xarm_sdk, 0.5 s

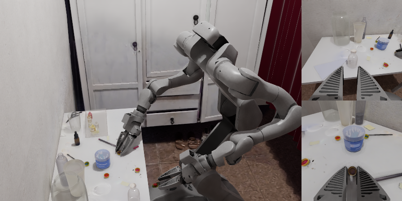R 399 -164 19, 63 30 -71, 43 -90 -1, 29. L 339 230 138, 76 -35 -55, -42 -91 0, 41. Base. Camera 808 1173 1299, -33 -75 -56, -91 40 0
right.set_servo_cartesian([399.1, -163.7, 18.9, -179.5, -44.7, 24.9])
right.set_gripper_position(205)
left.set_servo_cartesian([339.2, 230.5, 138.2, -180.0, -56.4, -24.7])
left.set_gripper_position(291)
base.move(0.0, 0.0, 0.0)

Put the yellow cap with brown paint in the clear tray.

right.set_servo_cartesian([400.8, -163.9, 19.3, -179.4, -44.6, 24.7])
right.set_gripper_position(133)
left.set_servo_cartesian([339.2, 230.5, 138.0, -179.9, -56.3, -24.7])
left.set_gripper_position(301)
base.move(-0.1, 0.0, 0.0)
